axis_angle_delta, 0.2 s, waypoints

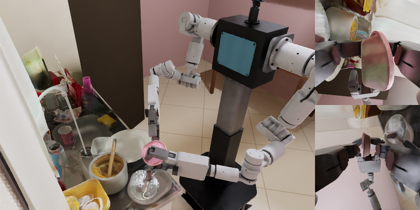R 608 50 218, 53 80 -27, -29 -13 -95, 74. L 701 89 196, 69 -72 4, 17 21 96, 4. Base. Camera 1034 711 945, -46 -68 -56, -83 56 0

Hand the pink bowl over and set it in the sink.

right position: 0.9 2.8 -0.3; rotation: 0.54 0.73 -0.41 3.5; gripper: 7.7
left position: 0.0 0.2 -0.1; rotation: -0.04 0.94 -0.34 0.3; gripper: 0.3
base: 0.0 0.0 0.0
